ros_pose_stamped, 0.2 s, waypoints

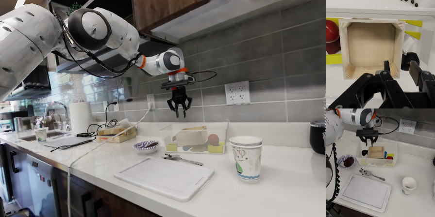R 743 -51 179, -1 -2 -100, -25 97 -2, 35. Camera 11 -502 268, 79 61 -5, 61 -79 -11
pose: {position: {x: 0.7433, y: -0.0506, z: 0.1787}, orientation: {x: 0.127, y: -0.992, z: 0.009, w: 0.005}}
gripper: {position: 0.0355}

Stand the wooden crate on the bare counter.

pose: {position: {x: 0.7513, y: -0.0467, z: 0.1731}, orientation: {x: 0.143, y: -0.990, z: -0.002, w: 0.002}}
gripper: {position: 0.0358}
